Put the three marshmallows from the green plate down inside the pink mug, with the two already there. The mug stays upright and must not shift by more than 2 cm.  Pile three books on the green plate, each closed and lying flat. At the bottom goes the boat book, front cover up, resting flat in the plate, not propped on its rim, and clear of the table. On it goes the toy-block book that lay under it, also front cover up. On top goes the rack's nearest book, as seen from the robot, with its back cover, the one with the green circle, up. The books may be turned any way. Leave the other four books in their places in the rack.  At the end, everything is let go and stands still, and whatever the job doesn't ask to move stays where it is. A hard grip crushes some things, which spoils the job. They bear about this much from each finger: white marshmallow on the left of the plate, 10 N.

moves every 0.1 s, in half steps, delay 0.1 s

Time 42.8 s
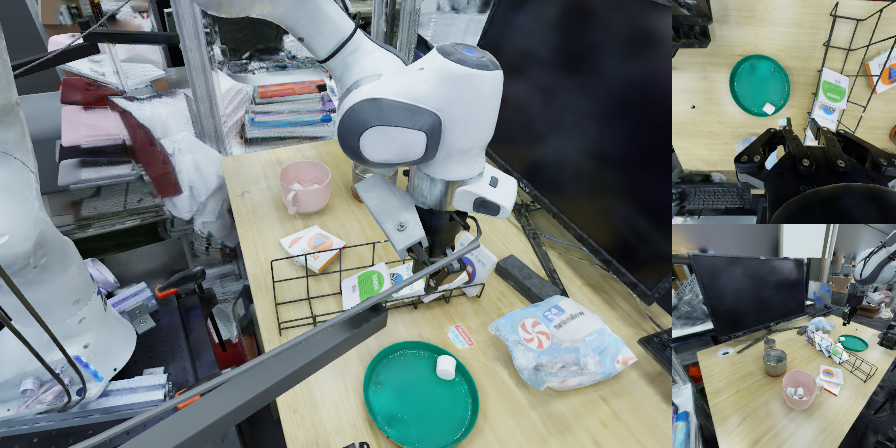C541 R536627358500600501468499595037e434501359

R564608419498506501500
R549620448
R545624466
R538604477499500496500
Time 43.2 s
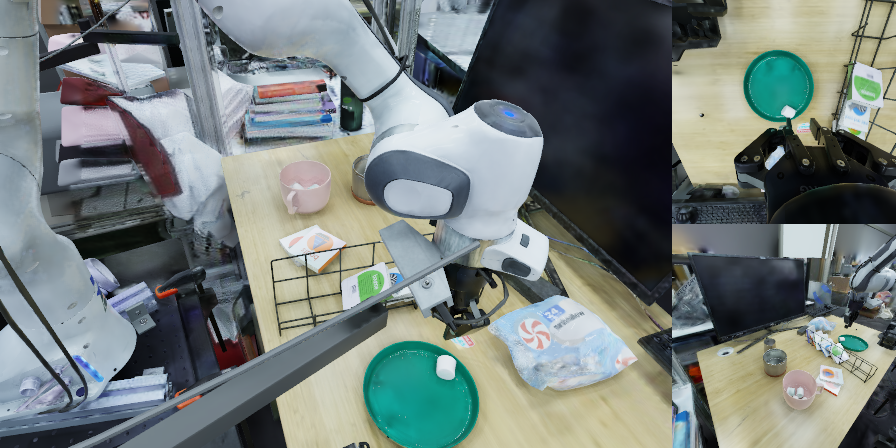C541 R542639346498600501472499596037e445507360

R535584480
R530554484
R527532486
R524518489500498494500
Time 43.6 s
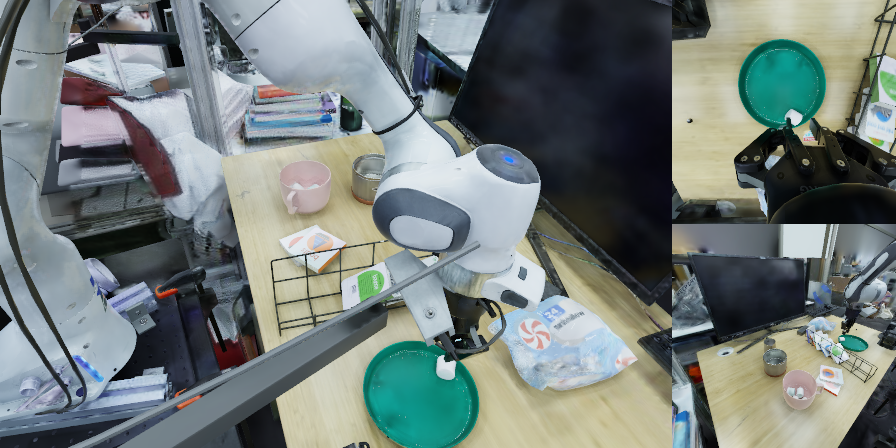C541 R544650344497600500473499596037e452513362

R520512490500498494500
R518512491
R514514493
R510514492
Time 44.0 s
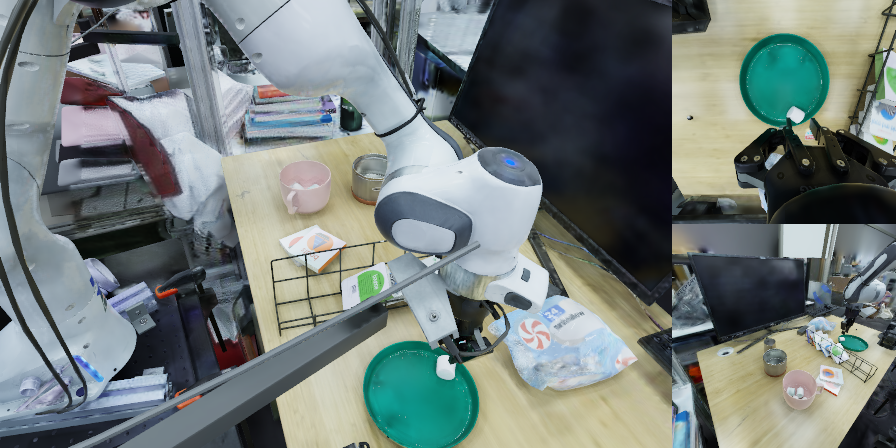C541 R546650344499600500472500596037e453514362

R505510496
R502504499
hold
R501496504
